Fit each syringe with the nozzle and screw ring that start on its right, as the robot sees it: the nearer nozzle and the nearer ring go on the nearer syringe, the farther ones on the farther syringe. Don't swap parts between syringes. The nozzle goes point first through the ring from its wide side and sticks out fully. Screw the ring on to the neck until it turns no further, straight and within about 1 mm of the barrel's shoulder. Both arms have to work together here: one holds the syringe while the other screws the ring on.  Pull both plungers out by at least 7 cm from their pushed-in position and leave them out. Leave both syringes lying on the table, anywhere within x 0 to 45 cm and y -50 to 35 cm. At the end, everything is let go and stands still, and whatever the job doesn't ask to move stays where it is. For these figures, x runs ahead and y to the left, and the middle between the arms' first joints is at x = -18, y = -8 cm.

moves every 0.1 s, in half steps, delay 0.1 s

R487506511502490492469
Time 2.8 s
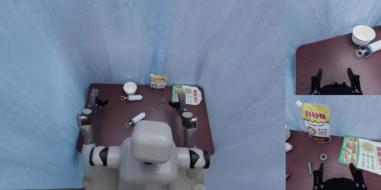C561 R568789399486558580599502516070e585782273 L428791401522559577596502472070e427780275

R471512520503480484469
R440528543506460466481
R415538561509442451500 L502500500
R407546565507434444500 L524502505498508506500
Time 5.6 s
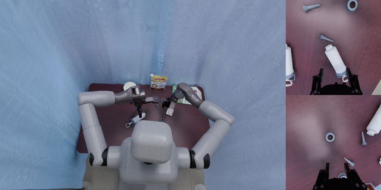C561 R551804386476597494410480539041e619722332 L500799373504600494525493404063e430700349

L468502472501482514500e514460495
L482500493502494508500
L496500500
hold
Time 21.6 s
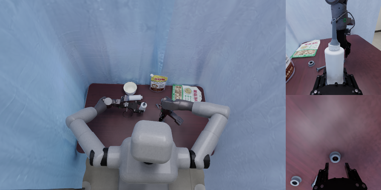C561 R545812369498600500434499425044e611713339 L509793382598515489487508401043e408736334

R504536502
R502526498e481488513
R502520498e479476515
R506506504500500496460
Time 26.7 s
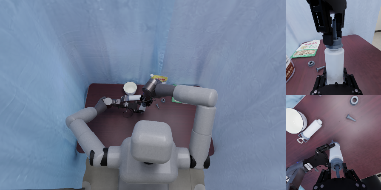C561 R509771381489599509580514441030e574667337 L509793382598515489487508401043e408736334

R500502498496532504500
R500500498494544506500
R500502498492552506500e521522513
R500502498492554506500e525526517
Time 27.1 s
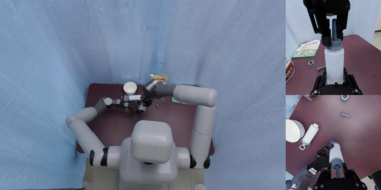C561 R509771381488599509565515426030e575668337 L509793382598515489487508401043e408736334

R498502496492554506500
R498500498494554506500
R498500498494550506500
R500500498494546504500
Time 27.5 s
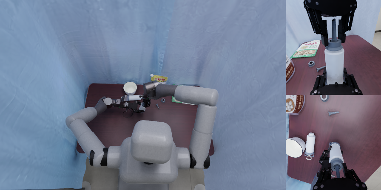C561 R509771381488599510525512404030e578672340 L509792382598514489487508401043e408736334

R498500498494544504500
R498500500494542506500e515524511
R498500500494540506500
R498498500494538504500
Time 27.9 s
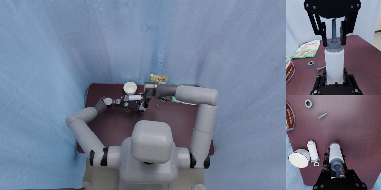C561 R509772381488599510493509401030e581676342 L509792382598514489487509401043e408736334

R498498500496536504500
R498498500496536504500e498494496
R498500498494536504500e487476491
R500498502496536502500
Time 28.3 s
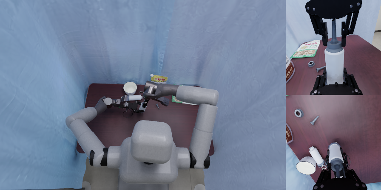C561 R509772381488599509466504406030e582678343 L509792382598514488487509401043e408736334

R500498502498536504500
R500496502498536504500e475462481
R500496500496534502500e471458480
R500496500496534500500
